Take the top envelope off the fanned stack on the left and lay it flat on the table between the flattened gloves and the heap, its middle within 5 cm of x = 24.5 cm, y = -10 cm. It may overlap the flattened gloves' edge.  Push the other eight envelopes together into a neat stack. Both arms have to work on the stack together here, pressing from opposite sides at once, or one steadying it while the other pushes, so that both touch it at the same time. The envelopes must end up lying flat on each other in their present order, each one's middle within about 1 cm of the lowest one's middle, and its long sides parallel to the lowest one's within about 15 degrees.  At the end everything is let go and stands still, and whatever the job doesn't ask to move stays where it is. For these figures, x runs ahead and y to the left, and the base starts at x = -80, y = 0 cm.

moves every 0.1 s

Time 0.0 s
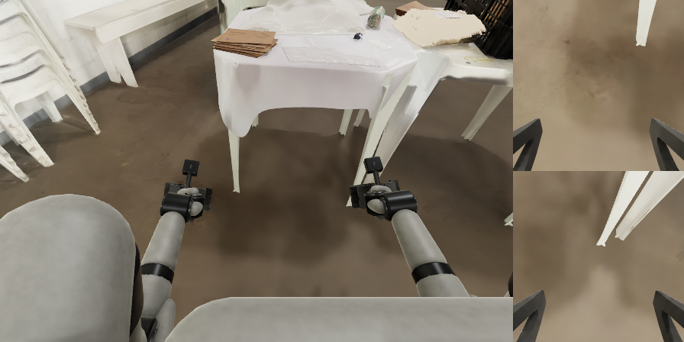C547 R589661377514567572598478501089e577605261 L446663376487569572598520498089e456606260

R494487495499498501500 L505487496504506504500
R488477488498497501500 L510475492507513508500
R485471486498496501491 L512470488509516510494
R483475483497495501491 L511475484508516511494
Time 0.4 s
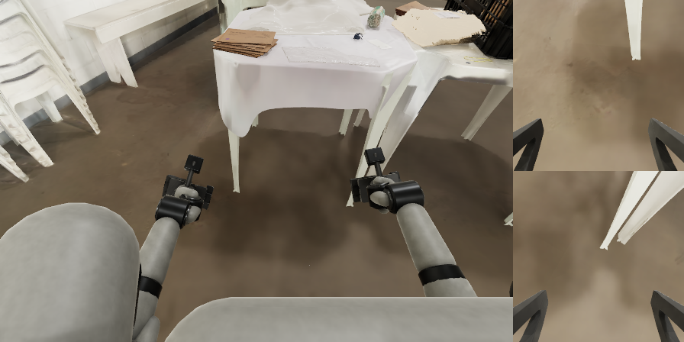C547 R585650375511568572598479504082e579606258 L450652374493559580594530487085e450605253

R484478481496495502490 L513475484508516511492
R484476482496495502495 L514474485508517511500
R483475484496495502492 L513473486508517511494
R483475484497495501495 L513473486507516511500
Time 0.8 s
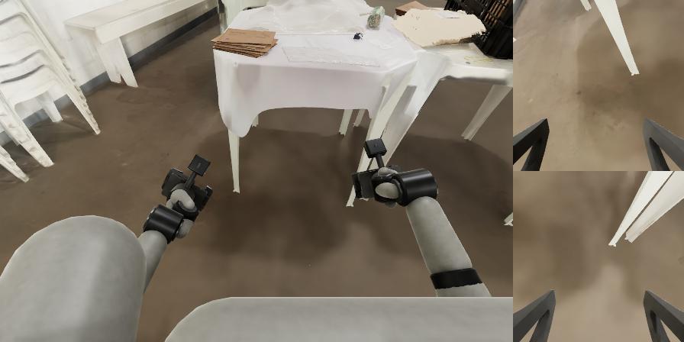C547 R579638369506571570598481511071e582606255 L454639370503548588584546472077e440602244

R483475484497495501492 L515474486507516510495
R483475484496495502494 L515473486508517510500
R483474484496495502491 L513473485508517511495
R483472485497495501495 L511472486508516511500
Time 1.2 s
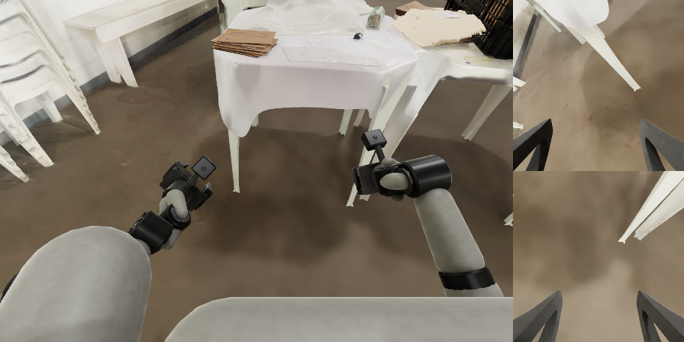C547 R573627362500574567597484517060e584605254 L460627365517538591570561462071e431596239

R484470487498495501492 L514472486508516511494
R483471487498495502495 L514473486508516511500
R483471487498495502492 L514474486508516511494
R484470487498495502495 L514474486508516511500
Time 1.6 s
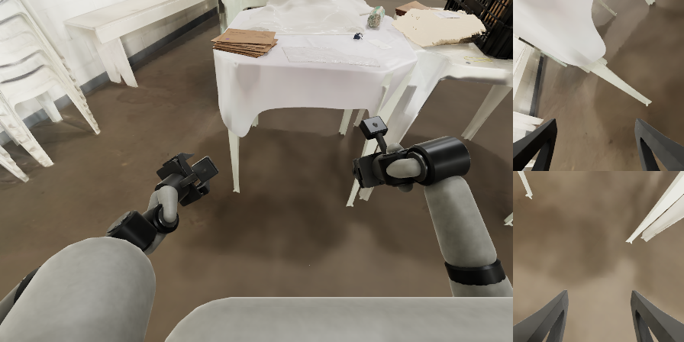C547 R567617357496575565596486523051e585604256 L464616361529530591554573458064e423589236

R484469487498495502492 L515473486508516511494
R491468488498497499495 L516474486508516511500
R490469488497497499492e507467497 L516475485508517511495e490455502
R487469486498495501494e504463492 L514471485508516511500e491449504
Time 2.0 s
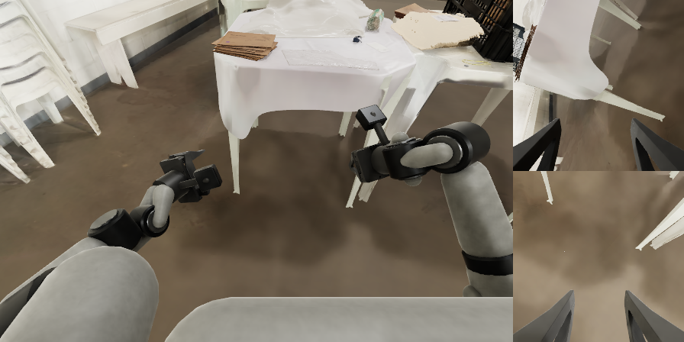C546 R556607358488575565595489530039e585601264 L469608362549524584530586458057e413581243

R491478489495499499500e497463493 L505480493505509508500e499458504
R493478489496499499495e497463492 L506478493505509507500e501461504
R493485490494500499495e493465492 L504485494503506504500e506467502
R489477488495499499500e496464493 L508476492505509506500e503463504
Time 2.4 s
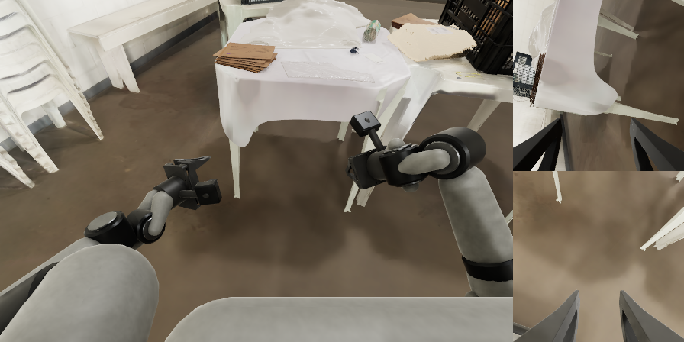C546 R555606353485576563594490534032e588597260 L472608357556522580518591462056e413575241

R487473488495496501495e500460495 L510471490507512508492e501460505
R490478488496500500495e494464492 L508476493506509506492e505466504
R491476490496499499500e496463494 L506477493505509507500e505467504
R491481488497501499500e492466490 L505484494503506504500e510474502
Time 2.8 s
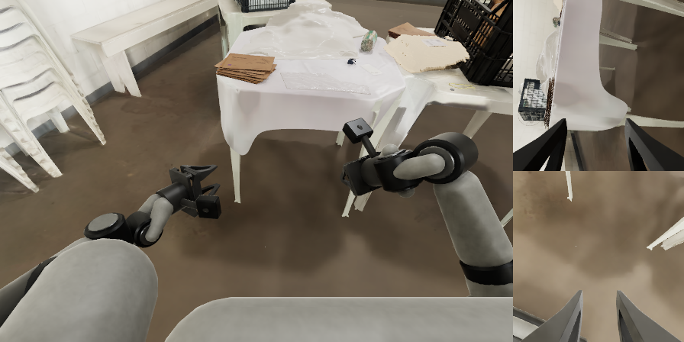C547 R554610347481578559592493539027e591599256 L478612351564522573505595468048e416576240

R489477488496498500494e495464493 L509477493505509505500e507470503
R493482488498501499494e496465487 L505483496504506504500e511475503
R489478488496499499500e494464492 L508474493506509506500e508470504
R492483488499501499500e500463486 L505482495504506504500e511475502
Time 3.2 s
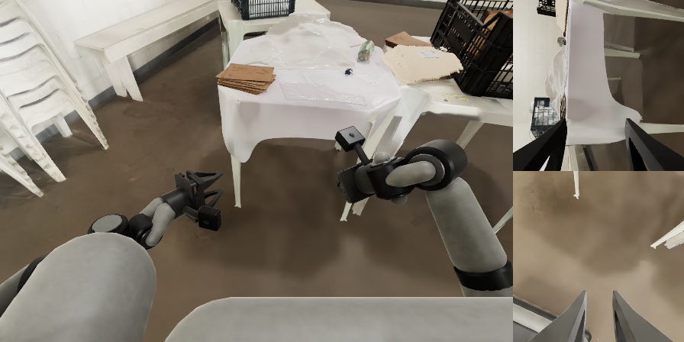C546 R549613347479580556591494542021e589598257 L479614350569521569495597474048e418578241

R489478488497498500495e499462491 L508476492505510505494e509471504
R493482487499500500495e505460484 L505483495503506504494e513476503
R490478488498498501500e505459489 L509475493506509506500e510472504
R494483488500500500500e509458483 L506482495504506504500e514476503
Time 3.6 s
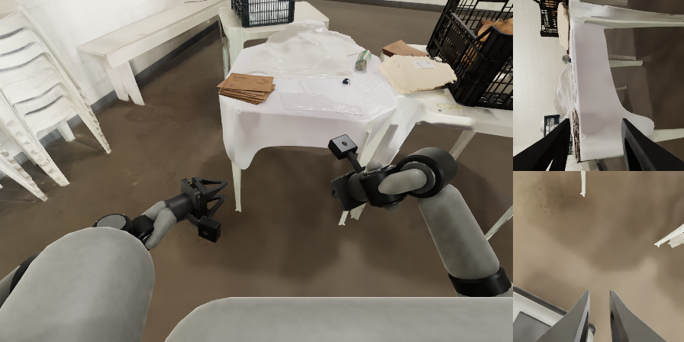C546 R546617346478581554590496543016e588600257 L482618350576523561486597482042e419581246

R490478488499497501495e508457488 L509476493505509505500e511472505
R494484487500499499495e511456483 L506483495503506504500e514476504
R491478488499498500500e507457488 L509476493505510505500e512472505
R494483489500500500500e507459485 L506483494504507503500e514477504
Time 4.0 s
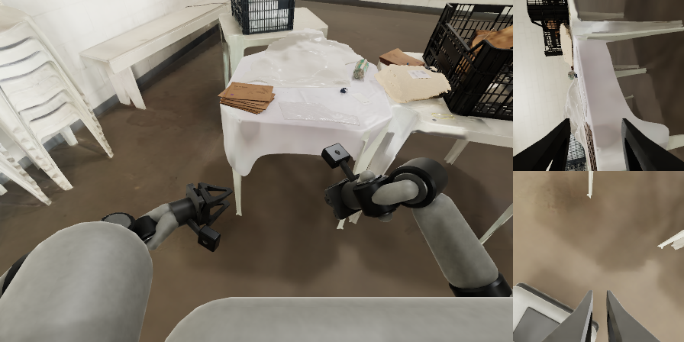C547 R543622342476582553589497546011e590601254 L485624347581524554478597490042e423586246

R491478488499498501500e506459490 L509475493506509505493e511473505
R494484488499499500500e508462487 L506483494503506504493e513477503
R491478487498497500500e505462493 L508476492505509506500e510474505
R494484489499499500500e505466490 L505482495504506504500
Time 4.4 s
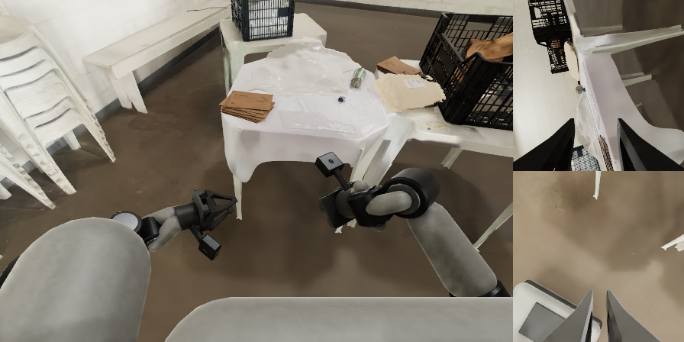C546 R538626338474582551588498548011e588601250 L485629343584527547470596499035e424590247

R491479489498497501489e503466495 L508476493505509505500
R495485489499499500489 L506482495503507504500
R491480489497497500500 L508476492505510506500e507478504
R494485491 L505483495504506504500e510485501
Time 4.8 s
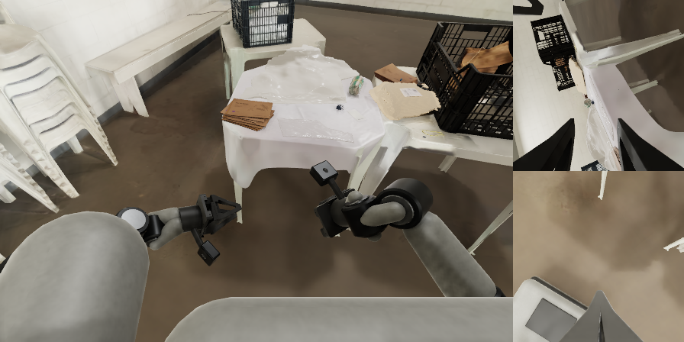C546 R534626337472582549587499550000e588598250 L486628343587530538464593508035e424588251

R496491494 L504488498502502501500
R499496497 L502495499
R501501497
R500502498 L499502498
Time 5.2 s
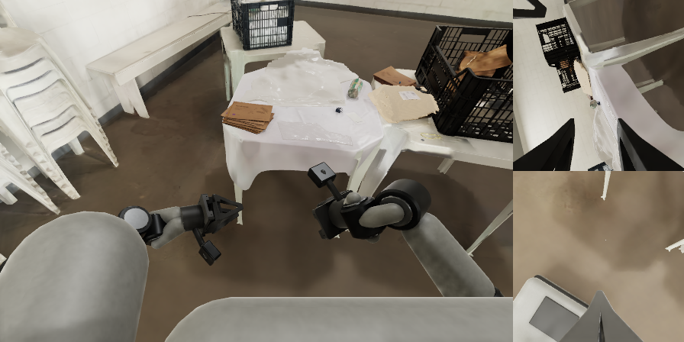C546 R534629335472582549587500550000e588601248 L488632342588529537465593511035e426593251

R500503498 L500502498
R500502498 L499502499
R500502498
hold
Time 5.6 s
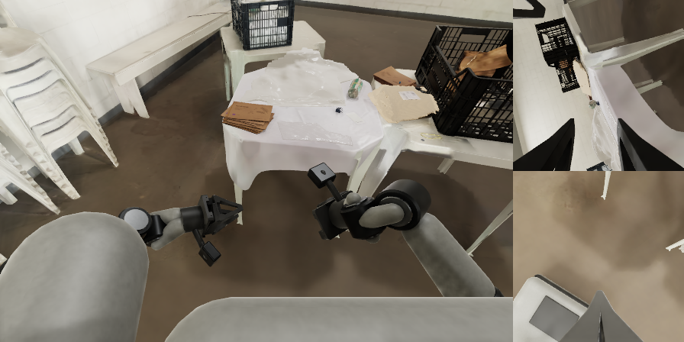C546 R534630334472583549587500550000e588601248 L488632342588530537465593510035e426593251

hold
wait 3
B505501500
B510501500
B515501501
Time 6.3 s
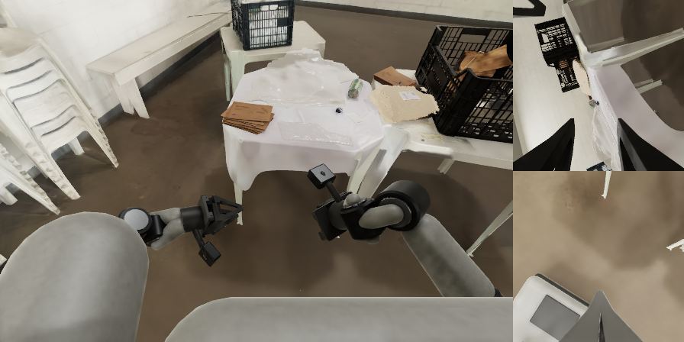C546 R534630334472583549587500550000e588601249 L488632342588530537464593510035e426593251

B518502501
B519502501
B519503501
B519503501
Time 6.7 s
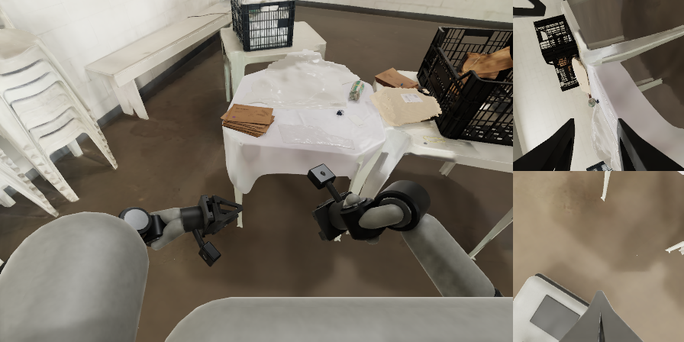C546 R536629337471583548586500551000e592599252 L490631344587530539464593510035e429591252

B519503501
B519503501
B519503501
B519502502
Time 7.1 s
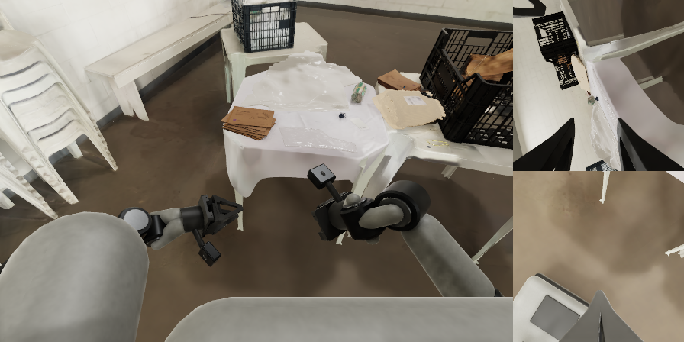C546 R537628338471583548586500552000e593598253 L491630345587530539464593509035e431590252

B519502502
B519502501
B519503501
B519503501
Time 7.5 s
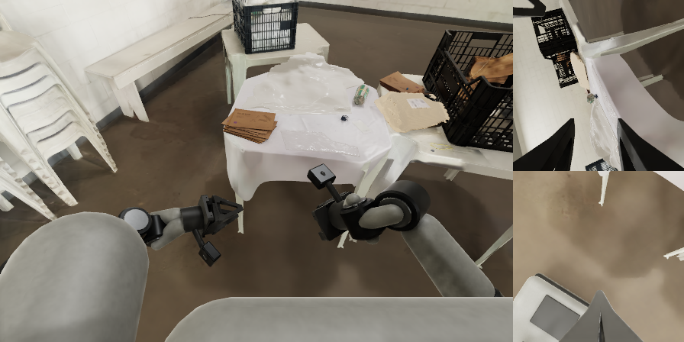C545 R537626337472583548586500550000e592597252 L491628345588530538464593510035e429589253

B519503502
B519503502
B519503502
B519503501
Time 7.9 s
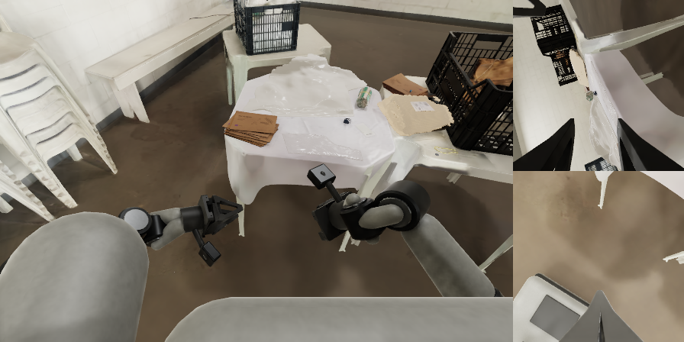C546 R536632336471583548586500551000e591603250 L490634343587530538464593510035e429595251

B519502501
B519502501
B519502501
B519503501
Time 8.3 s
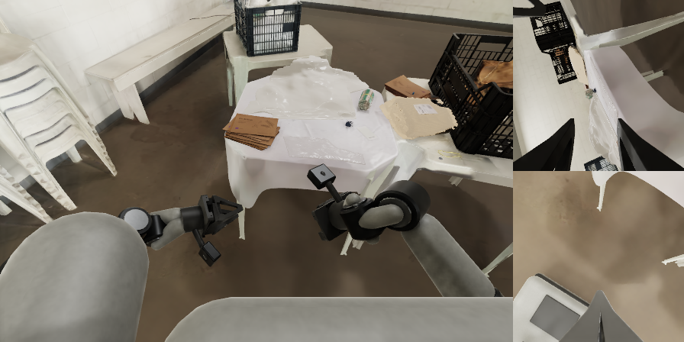C545 R534629335472583548586500551000e589599250 L488631343588530538464593510035e427592251

B519503502
B519503502
B519503502
B519503501
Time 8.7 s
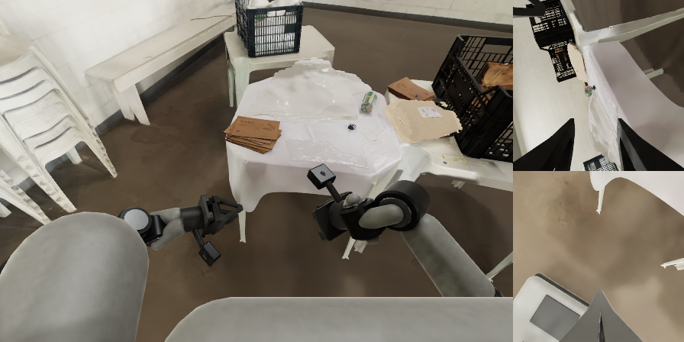C546 R535628337471583548586500551000e591598252 L490630344587530539464593509035e429591252

B519503501
B519502501
B519502501
B519502502
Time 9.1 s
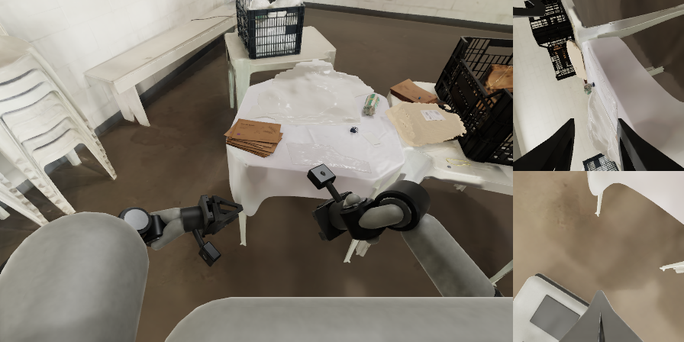C546 R539631338471583548586500551000e595602253 L493633345587530539464593509035e432594253

B519503502
B519503502
B519503501
B519503501
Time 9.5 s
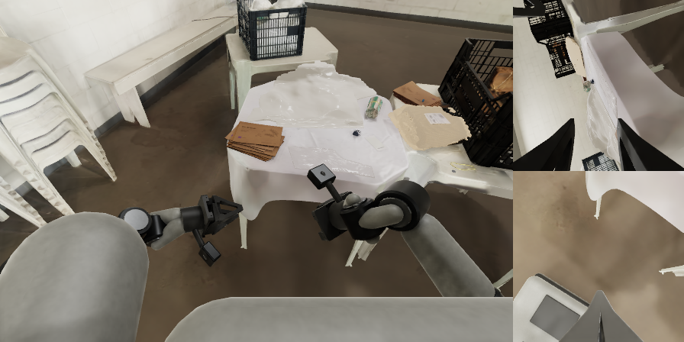C546 R538626334472583548586500551000e594597248 L493628341588530538464593510035e431589250

B519503501
B519503502
B519502502
B519502502
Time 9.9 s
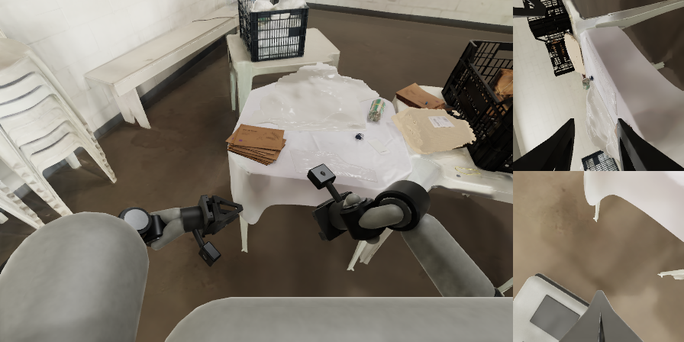C546 R535629335471583548586500551000e591599250 L489631341587530539464593510035e429591250

B519502501
B519503501
B519503501
B519503501
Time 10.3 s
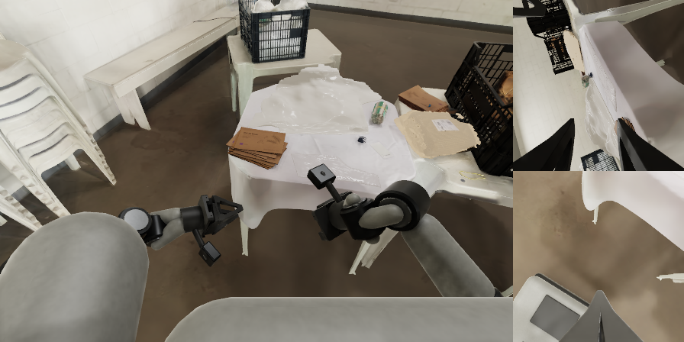C546 R534629335471583548586500551000e589599250 L488631342588530538464593510035e427591251

B519503502
B519503502
B519502501
B519502501
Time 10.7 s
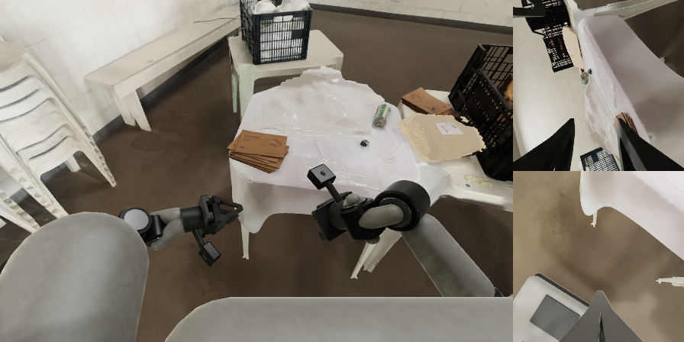C546 R535629336471583548586500552000e592600251 L489631342587530539464593509035e429592250

B519502501
B519503501
B519503502
B519503502
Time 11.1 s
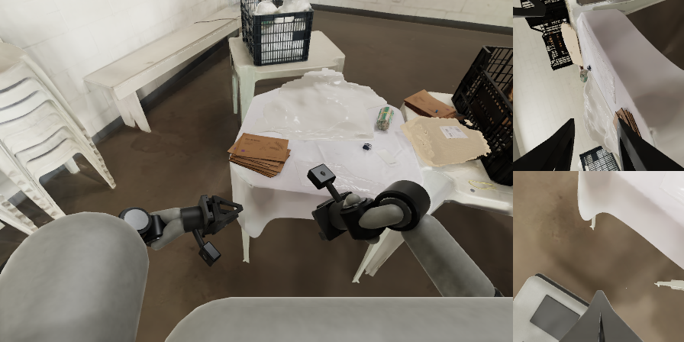C545 R534629338471583548586500551000e589600252 L488631345588530538464593510035e427592253

B519503502
B519503501
B520503501
B520502501
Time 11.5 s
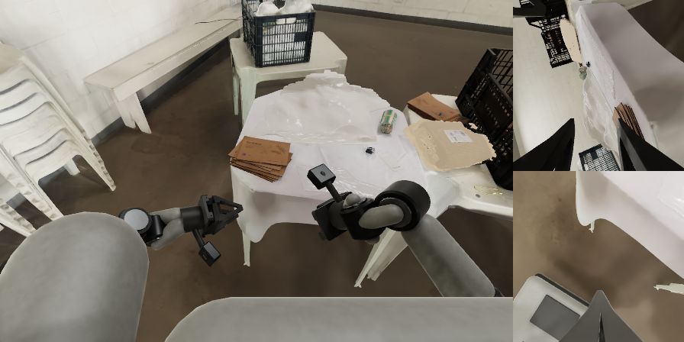C546 R537630331471583548586500551000e593600246 L491632338587530539464593510035e431592246

B520502502
B519502502
B519503501
B519503501
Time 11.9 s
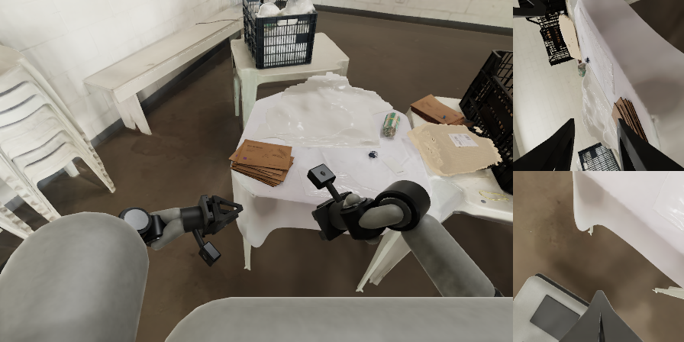C546 R535630335471583548586500552000e592600251 L490632342587530539464593509035e429592250

B519503501
B519503502
B519503502
B519502501
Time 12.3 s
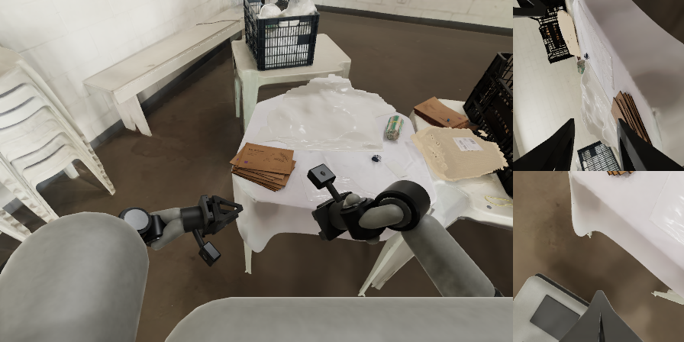C546 R531630336471583548586500551000e587600250 L485632343588530538464593510035e424592251

B519502501
B519502501
B519503502
B519503502
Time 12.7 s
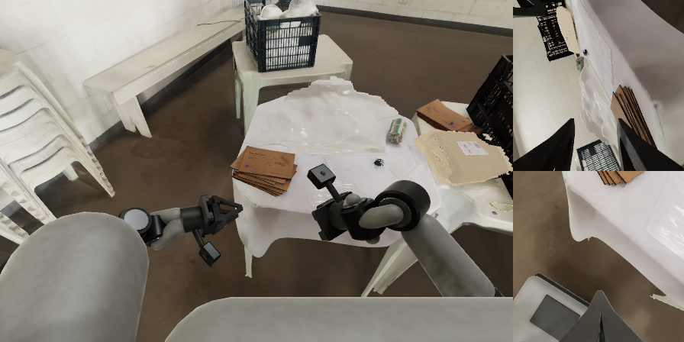C546 R532630338472583548586500551000e587600252 L486632345588530538464593510035e425592253

B519503502
B519503501
B519503501
B519503501
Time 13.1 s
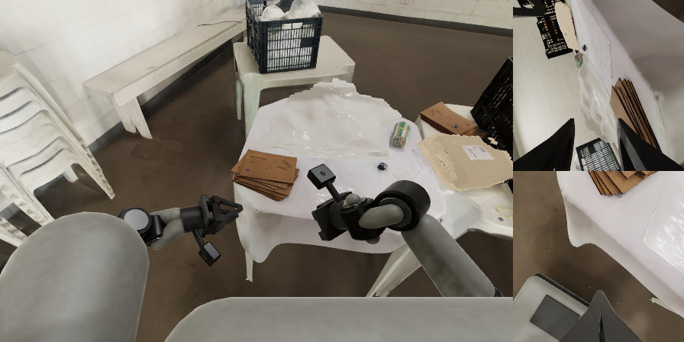C545 R538628336472583548586500551000e593599251 L492630343588530538464593510035e431591252

B519502501
B519502502
B519502502
B519503502
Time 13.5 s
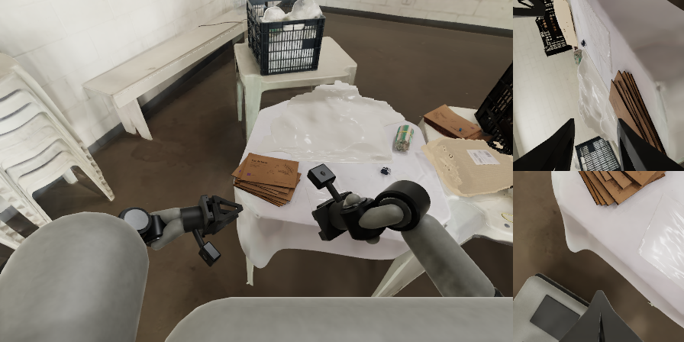C546 R532629335472583549587500550000e587600249 L487631342588530537464593510035e425592251

B519503501
B519503501
B519503501
B519502501
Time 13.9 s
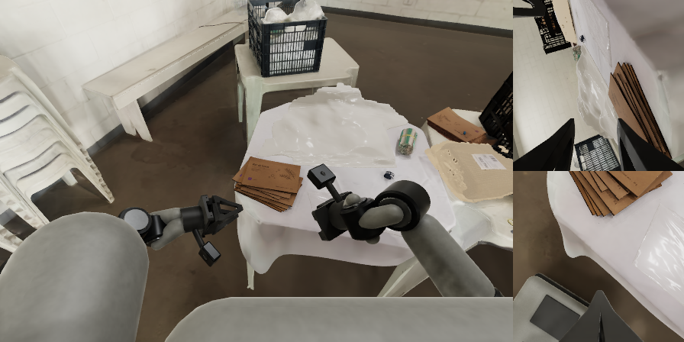C546 R534630336471583548586500551000e590600251 L488632343587530539464593510035e428592251

B519502502
B519502502
B519503502
B519503501
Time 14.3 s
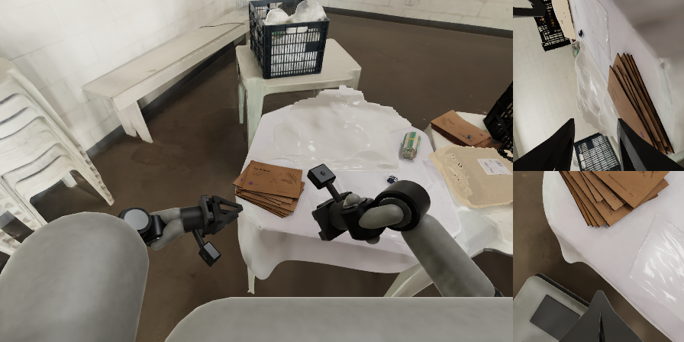C546 R530628336471583548586500551000e586599251 L484630343587530539464593510035e423591251

B519503501
B519503501
B519503502
B519503502
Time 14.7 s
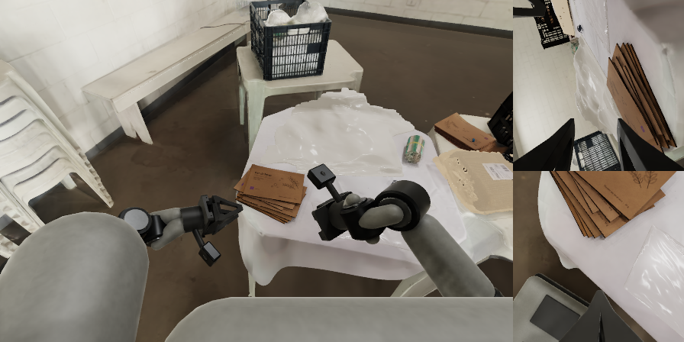C546 R535629337471583548586500551000e591599252 L489631344587530538464593510035e429592252

B519502501
B519502501
B520502501
B520503501
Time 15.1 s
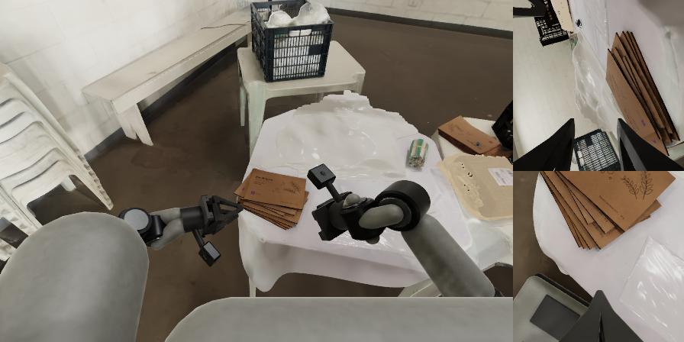C546 R534629338472583548587500550000e588600252 L488631346588530537464593510035e426592255

B520503502
B519503502
B519503502
B519502501
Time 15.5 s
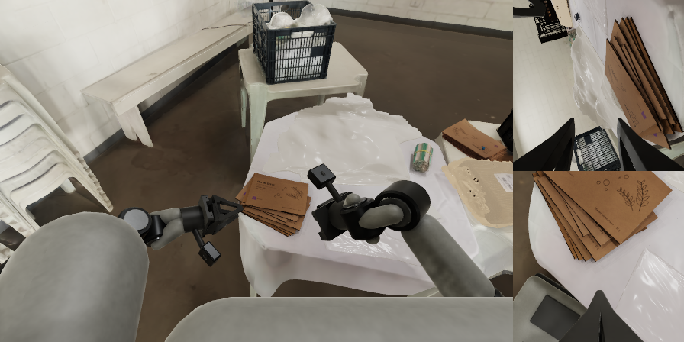C546 R538629337472583548586500551000e593600251 L492631344588530538464593510035e431592252

B519502501
B519502501
B519503501
B519503501
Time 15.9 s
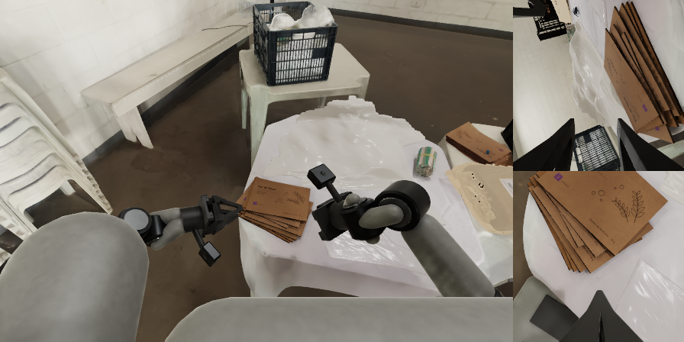C545 R536625336471583548586500551000e592596250 L490627343587530538464593510035e429588251

B519503502
B519503502
B519503501
B519503501
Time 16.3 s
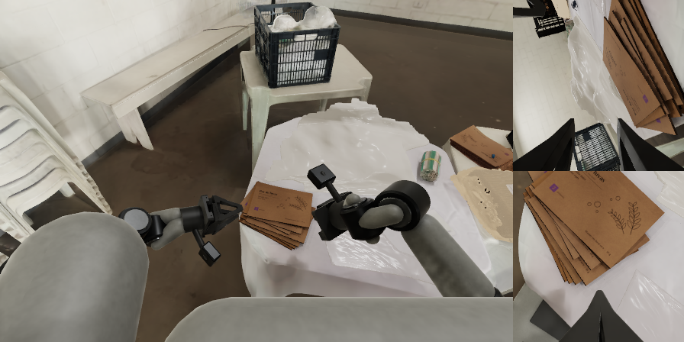C546 R535627336471583548586500551000e591598251 L489629343587530538464593510035e428590251

B519502501
B519502502
B519502502
B519503501
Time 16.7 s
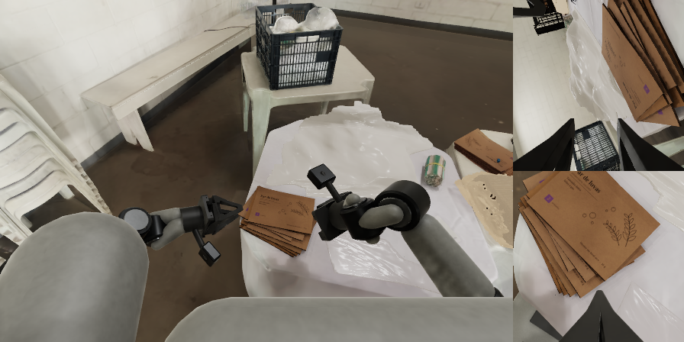C546 R535626337472583548586500551000e591596251 L490628344588530538464593510035e428588252

B519503501
B519503501
B519503502
B519503502
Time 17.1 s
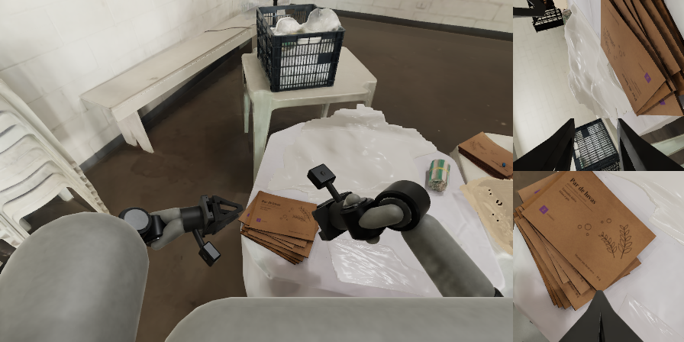C546 R534628336472583548587500550000e589599250 L489630343588530537464593510035e427591252

B519502501
B519502501
B519502501
B519503502
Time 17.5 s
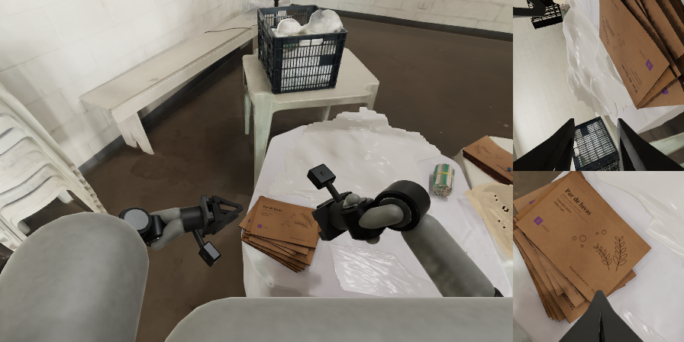C546 R534629335471583548586500552000e590600250 L488631342587530539464593509035e428592249

B519503502
B515502501
B510502501
B505501500
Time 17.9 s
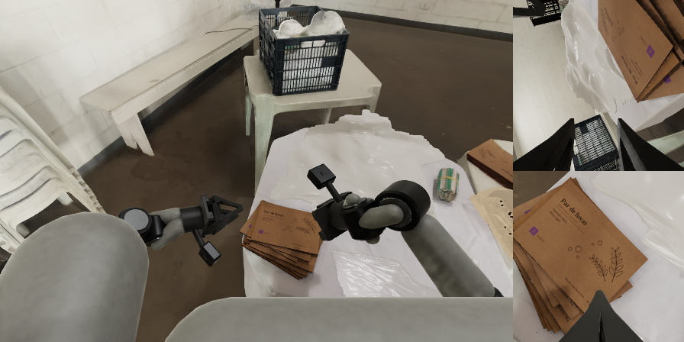C547 R536630334471583548586500551000e592601249 L490632341587530538464593510035e429593249

hold
hold
hold
R503513501501500500500 L505504501
R506526502 L509510502
